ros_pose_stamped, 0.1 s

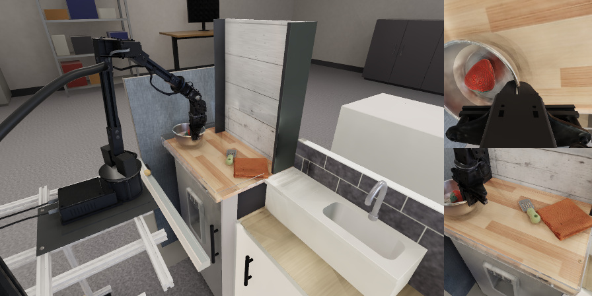R 264 116 53, -1 24 -97, -18 -96 -23, 7. Camera -56 -580 434, 46 74 -49, 84 -54 -1
pose: {position: {x: 0.2639, y: 0.1164, z: 0.0532}, orientation: {x: -0.989, y: 0.090, z: 0.014, w: 0.119}}
gripper: {position: 0.0067}

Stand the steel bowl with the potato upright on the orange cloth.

pose: {position: {x: 0.2698, y: 0.1112, z: 0.0767}, orientation: {x: -0.989, y: 0.088, z: -0.005, w: 0.122}}
gripper: {position: 0.0000}
